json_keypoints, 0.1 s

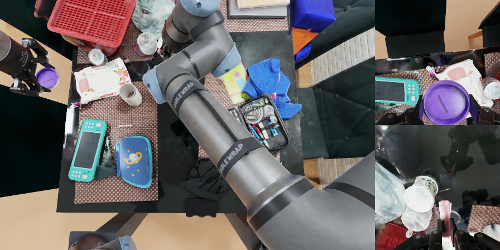R 695 67 117, 14 36 -92, -99 -4 -17, 16. L 558 390 201, 0 0 -100, 100 -9 0, 66. Camera 330 -17 755, 17 0 -99, 0 -100 0
{"right": {"points": [677.6, 23.5, 227.4, 712.4, 67.4, 119.8, 677.2, 66.1, 113.8]}, "left": {"points": [557.8, 390.4, 321.0, 600.8, 386.1, 201.0, 514.7, 393.8, 201.0]}}

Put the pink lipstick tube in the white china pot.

{"right": {"points": [738.2, 8.4, 221.9, 765.0, 70.8, 122.5, 745.6, 75.7, 122.3]}, "left": {"points": [557.5, 390.5, 320.8, 580.6, 388.1, 200.8, 534.4, 392.2, 200.8]}}
